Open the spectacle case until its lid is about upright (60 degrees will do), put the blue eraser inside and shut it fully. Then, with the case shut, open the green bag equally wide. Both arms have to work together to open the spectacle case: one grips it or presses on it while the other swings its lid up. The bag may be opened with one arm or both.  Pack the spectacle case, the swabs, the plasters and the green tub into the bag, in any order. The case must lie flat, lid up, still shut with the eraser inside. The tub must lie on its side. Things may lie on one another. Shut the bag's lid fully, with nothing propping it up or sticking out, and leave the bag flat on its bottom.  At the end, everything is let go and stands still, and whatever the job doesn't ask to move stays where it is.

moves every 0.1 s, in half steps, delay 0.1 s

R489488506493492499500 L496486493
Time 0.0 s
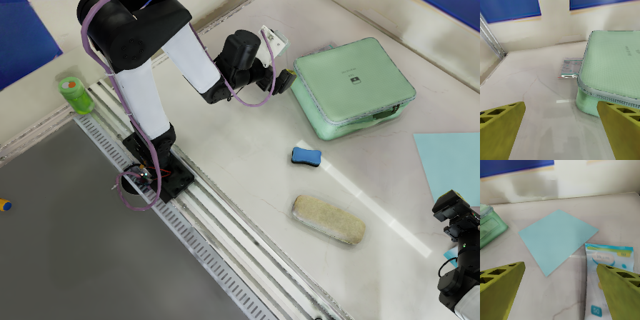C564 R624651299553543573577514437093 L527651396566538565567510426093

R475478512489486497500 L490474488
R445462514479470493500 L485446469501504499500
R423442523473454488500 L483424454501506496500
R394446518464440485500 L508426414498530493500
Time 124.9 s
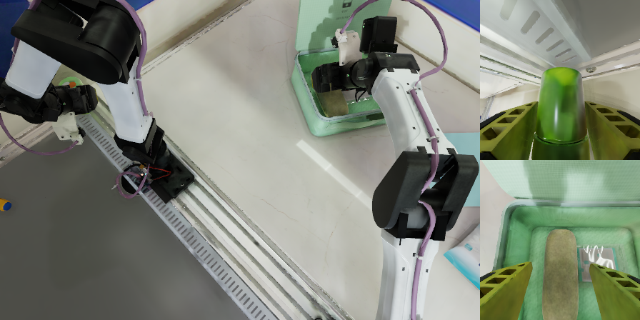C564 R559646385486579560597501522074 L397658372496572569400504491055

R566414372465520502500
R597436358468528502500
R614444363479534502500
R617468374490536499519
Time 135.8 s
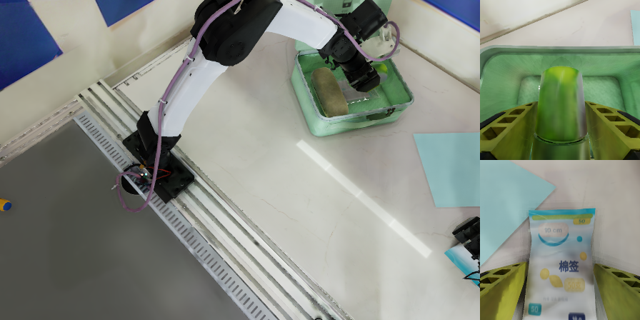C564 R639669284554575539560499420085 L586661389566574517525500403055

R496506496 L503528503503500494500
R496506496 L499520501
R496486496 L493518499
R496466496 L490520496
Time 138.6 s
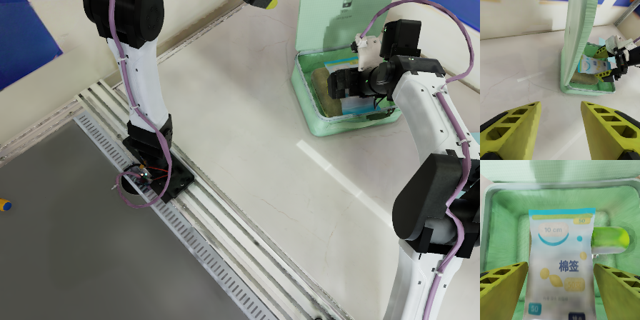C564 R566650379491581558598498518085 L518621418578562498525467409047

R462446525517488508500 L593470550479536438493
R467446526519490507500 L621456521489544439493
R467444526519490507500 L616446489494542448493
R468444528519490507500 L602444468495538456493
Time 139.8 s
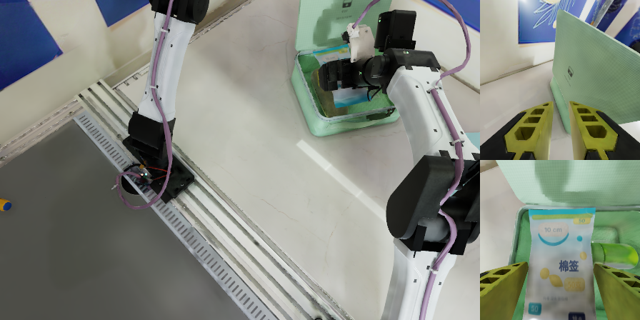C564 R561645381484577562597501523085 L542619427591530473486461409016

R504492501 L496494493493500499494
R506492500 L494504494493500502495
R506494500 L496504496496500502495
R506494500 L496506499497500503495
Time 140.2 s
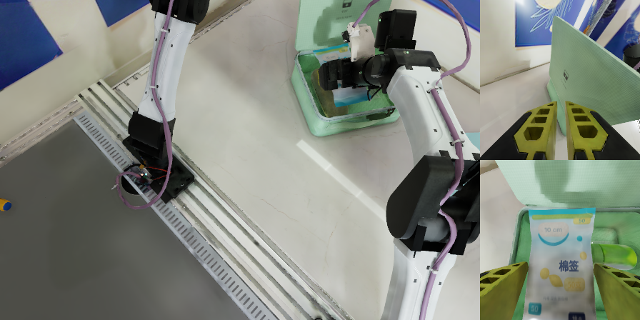C564 R561644382484577562597501523085 L542618425591528471484458410004

R506494500 L499504501
R504494498 L497504503
R503496500 L499502504
R503496500 L502500504
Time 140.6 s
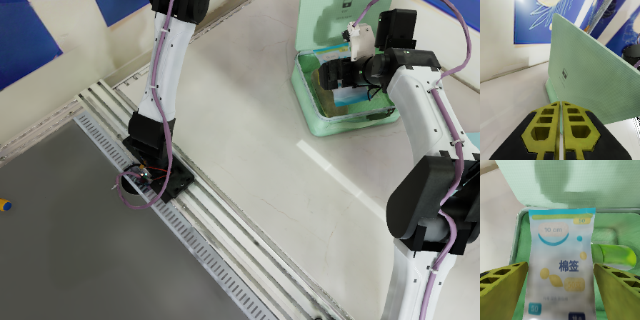C564 R561644382484576563597501523085 L541618425591529471485457411000

R501496499 L502500504
hold
hold
hold
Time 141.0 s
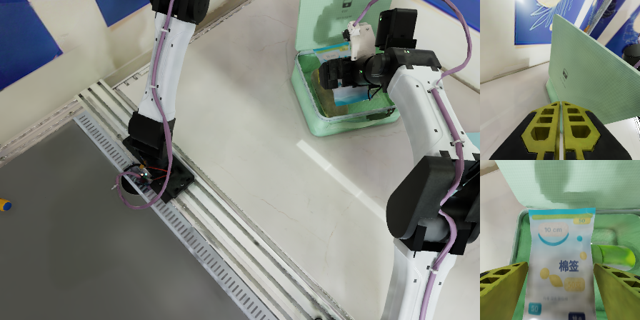C564 R561644382484576563597501523085 L541618425591528471484458411000

hold
R501522499
R501546499
R500570500
R500582500
R502568504
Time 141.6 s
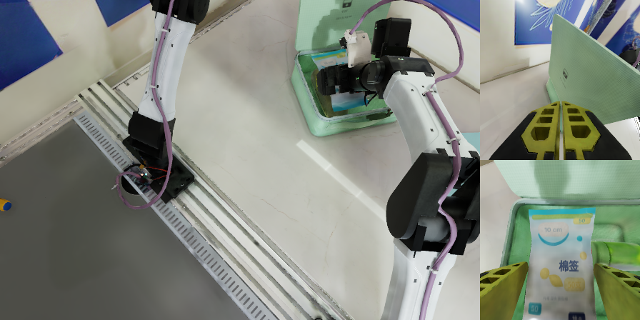C564 R561651381484577562597501523085 L541618425591528471484458411000

R503562508
R502548507
R502540504
R500540500
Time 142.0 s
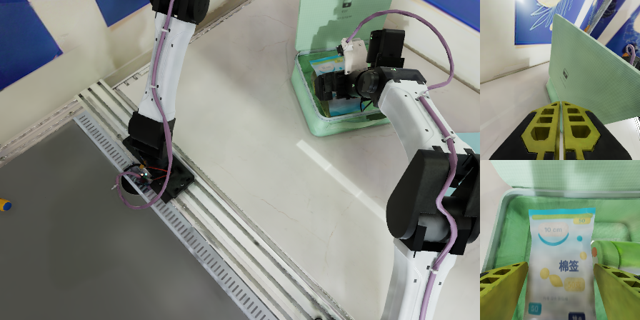C564 R561653383485575564597500523085 L541618426591529471485458410000

R500542497
R500546494494500500514
R501542493493502499508
R500538494493500499506
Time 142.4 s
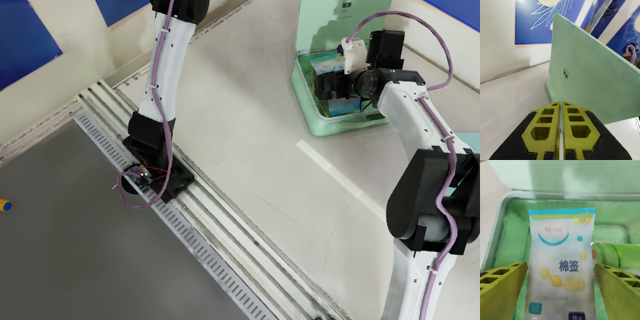C564 R561655382485575565597500523092 L541618426591529471485458410000

R500528497
R500524497
R500516497
R500506497
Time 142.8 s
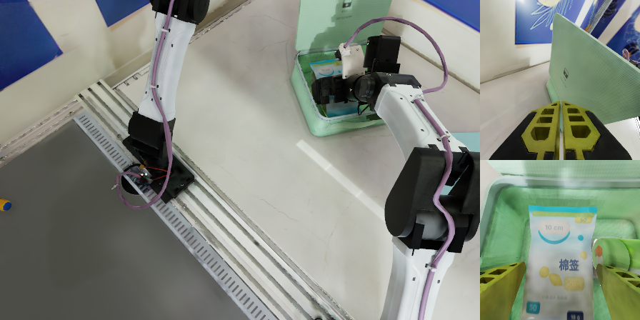C564 R561659382485576563597500523092 L541618426591529471485458410000

hold
R500476500
R500454500
R500408494
R500368489
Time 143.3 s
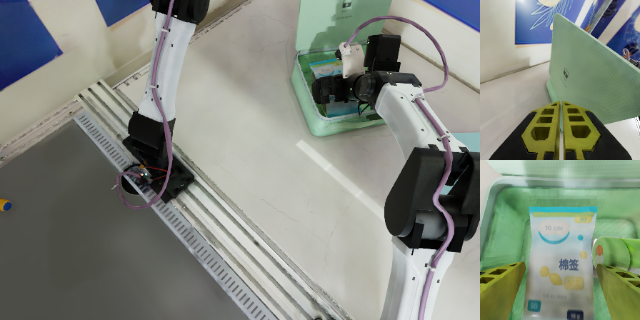C564 R561653383485576563597500523092 L541618426591529471485458410000

R496346446499502499500
R492334404496502496500
R488338356491504495500
R485330336494504492500
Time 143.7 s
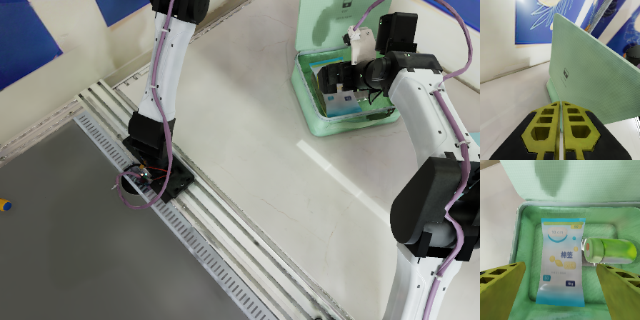C564 R562639374487578561598500522092 L541618426591529471485458410000

R483348321495504487495
R483372315493504485495
R489392326488506483494
R497398340485506481500
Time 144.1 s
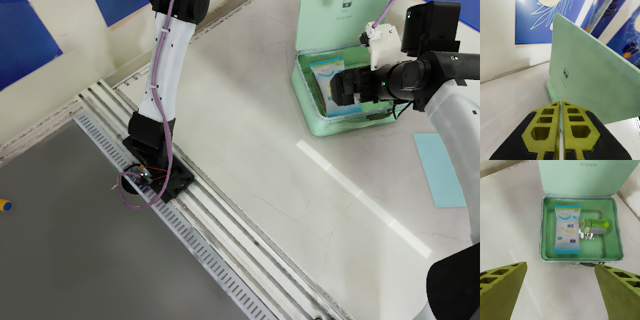C564 R559618349493580559598494520086 L541618426591529471485458410000

R502418364487506482500
R504438380487506485500
R503460412490504490500
R501476438491502495500
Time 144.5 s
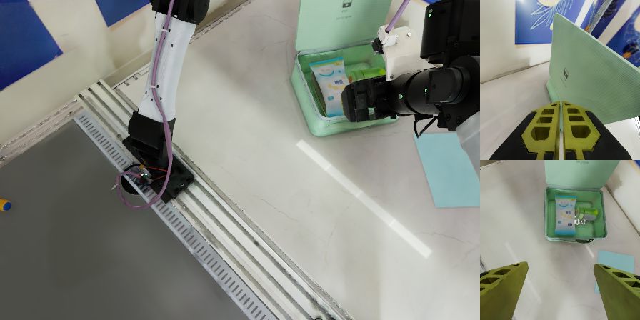C564 R560608335500583556597487518085 L541618426591529471485458410000

R499486455494500497500
R496484463
R498482468
R496478469
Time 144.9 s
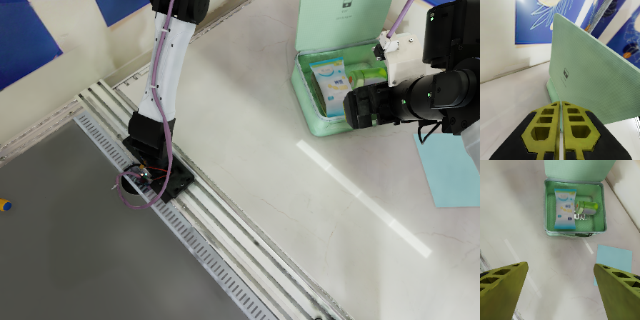C564 R560609333501584554597487518085 L541618426591529471485458410000

R497478475
R495480482
R497490492
hold
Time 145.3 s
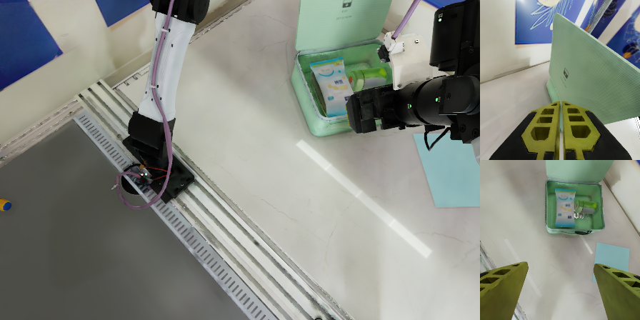C564 R560606330501584555597486519085 L541618426591529471485458410000

R500506503
R500504503
R502504504
R500504503
R500504503
R500504503
R500502503
R500502503
R500502503
R502502504 L504496487
R500502503 L506492473
R500502503 L511488447500500506500
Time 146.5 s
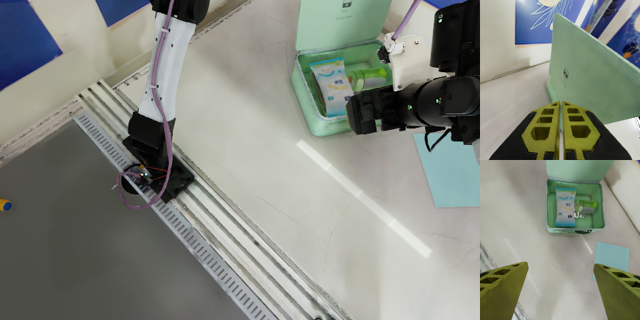C564 R560606329501584554597486519085 L541620425591529471485457411000

R500502503 L516468422506502511500
L527438396519508521500
L531426380526514530500
L528448372527514542500
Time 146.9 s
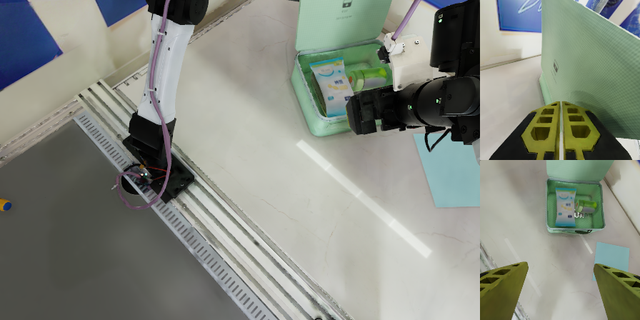C564 R560606329501584554597486519085 L546618413587539469486460410000

L519476364521514550500
L514498364524514553500
L509512365525514555500
L504534377527512556500
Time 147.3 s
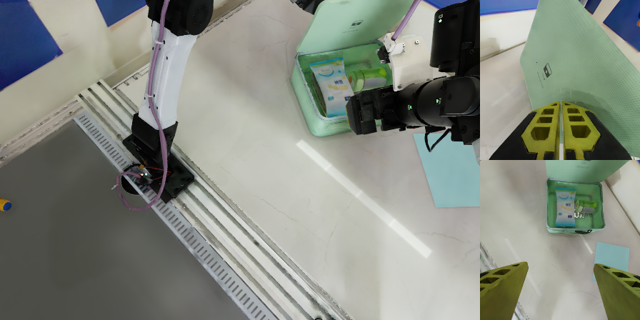C564 R560606329501584554597486519085 L553618393571561466483468407000

L497556387527510559500
L490578400528506560500
L486588410530506561500
L481596435531504557500
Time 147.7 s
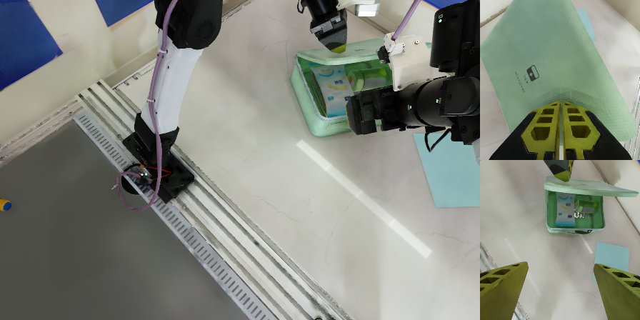C564 R560606329501584554597486519085 L558628375549582470480477405000

L479604458532504553500
L475610479528500549500
L476612491524498545500
L479592496521498536500
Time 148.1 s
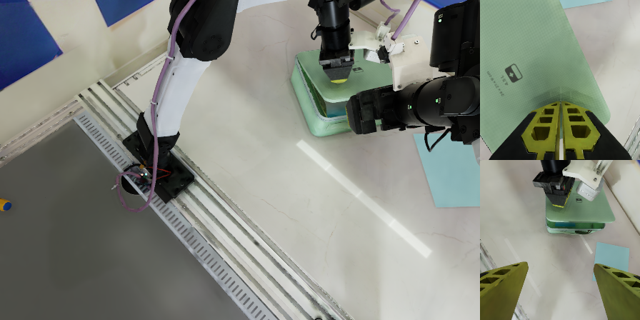C564 R560606330501584554597486519085 L558641367529593479477486404000

L482570499521498528500
L483544503515496519500
L485528505510496512500
L485522505507494510500
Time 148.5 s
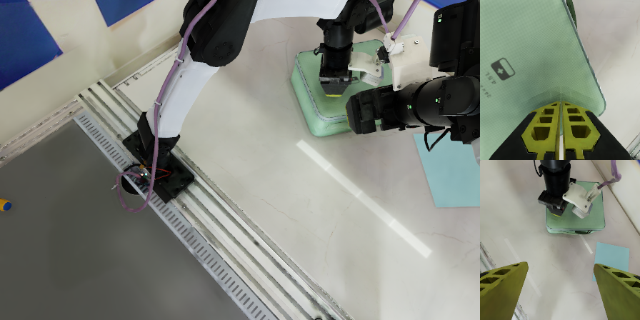C564 R560606330501584554597486519085 L557647366521597485477490403000

L485520505506494508500
L485520505506494508500
L485520505506494508500
L486518503506496508500
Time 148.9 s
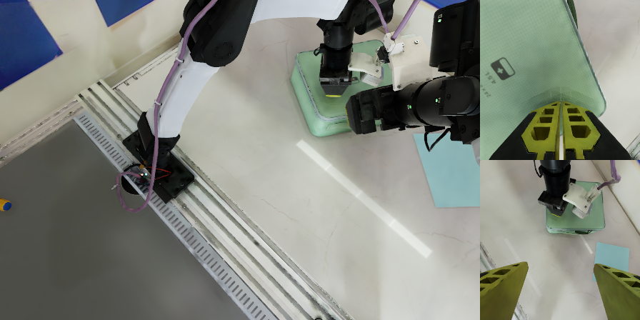C564 R560606330501584554597486519085 L557647366521597485478490403000

L486518503503496508500
L486518503503498508500
L486518503503498508500
L486518503503498508500
L486518503503498508500
L486518503503498508500
L486518503503498508500
L486518503503498508500
L486518503503498508500
L486498503503498508500
L486478503503498508500
L475446501504498507500
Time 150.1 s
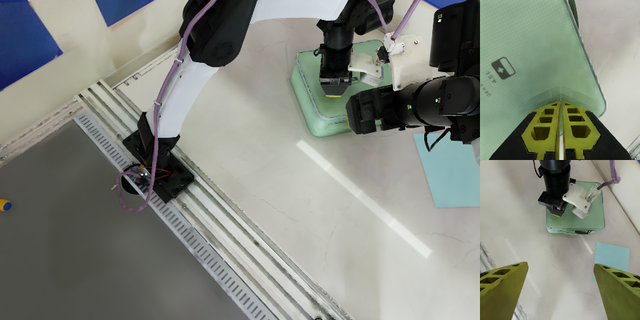C564 R560606330501584554597486519085 L557647366520597486478491403000

L463414495503498506500
L444392483
L427372475
L406384466501498499540
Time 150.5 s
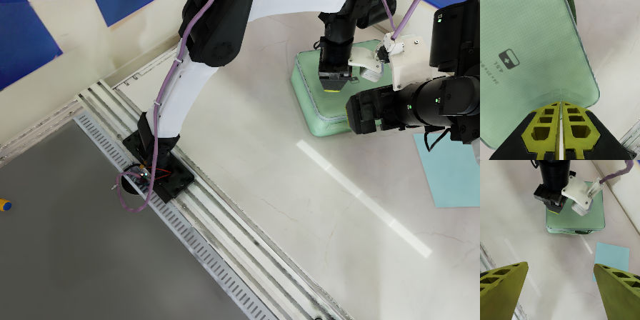C564 R560606330501584554597486519085 L552640365516598487479491403000

L393402462501500496540
L394436460499500499540
L409460468499500501540
L443474484499500501532
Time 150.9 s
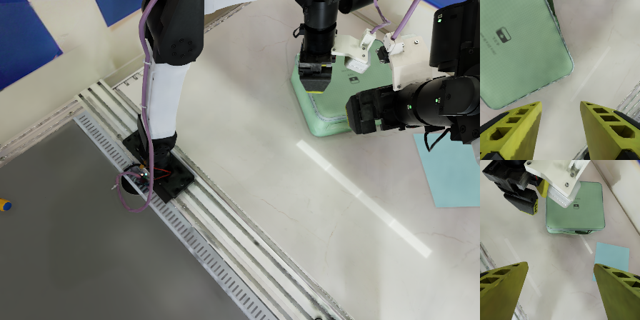C564 R560606330501584554597486519085 L539630360517598488479492403068

L464478494499500499512
L479476499
L480476498
L482474496
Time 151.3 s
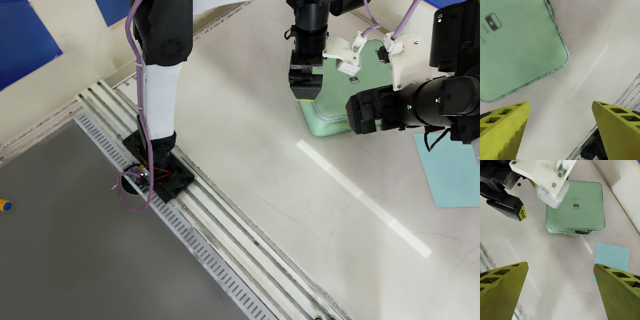C564 R560606330501584554597486519085 L537630359516598488480491403080

L482474496
L483476498
L487484496
L491496495
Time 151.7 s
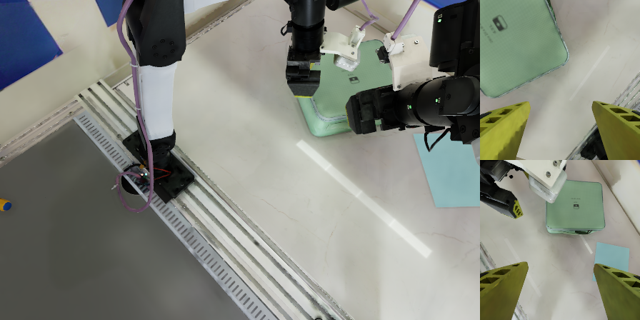C564 R560606330501584554597486519085 L535627360519598489480493402080

L497502494
L498504496
L503502497
L503502497
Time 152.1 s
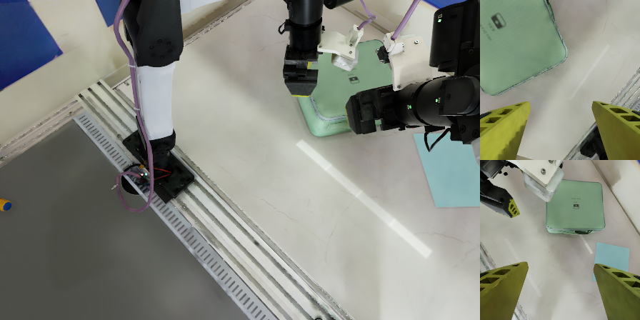C564 R560606330501584554597486519085 L534627359518598488479492403080

L503502497
L503502497
hold
hold
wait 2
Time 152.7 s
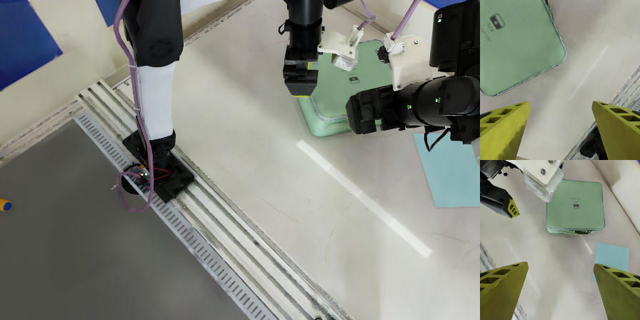C564 R560606330501584554597486519085 L535627359518598488479491403080

hold
hold
hold
hold
